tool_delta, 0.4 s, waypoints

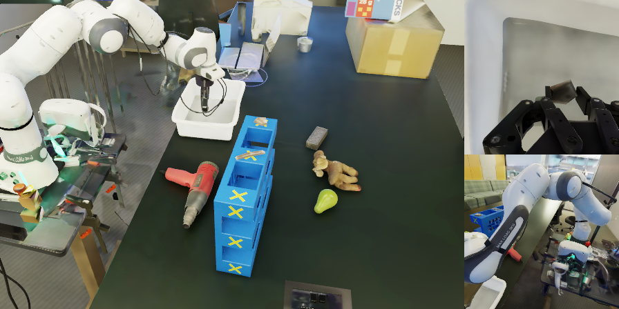R -114 970 1501, -3 100 2, 2 -2 100, 41. Camera 1062, 0 64 77, 100 0 0

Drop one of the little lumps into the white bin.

R484503509501497499518
